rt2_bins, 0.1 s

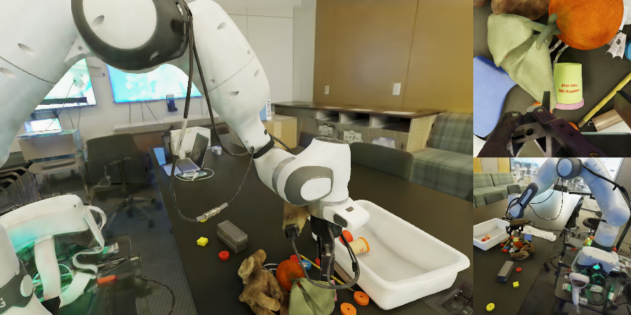R 652 -68 83, 1 1 -100, 63 78 2, 66. Camera 262 -432 552, 39 87 -30, 91 -42 -6

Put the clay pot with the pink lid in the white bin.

0 128 128 126 127 128 127 54
